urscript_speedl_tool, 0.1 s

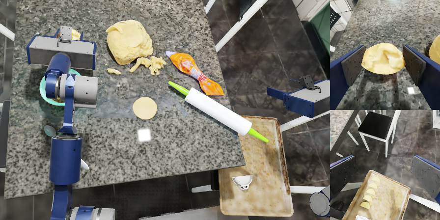R 467 633 345, -25 76 60, 92 0 39, 84. L -204 620 467, -12 55 83, 99 14 5, 56. Camera 695, 12 92 36, 99 -13 0

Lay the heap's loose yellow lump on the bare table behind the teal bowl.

speedl(in_tool([0.000, 0.000, 0.000, 0.00, 0.00, 0.00]), a=5) # right
rq_move(7) # right
speedl(in_tool([-0.016, -0.046, 0.031, 0.02, -0.01, -0.10]), a=5) # left
rq_move(101) # left
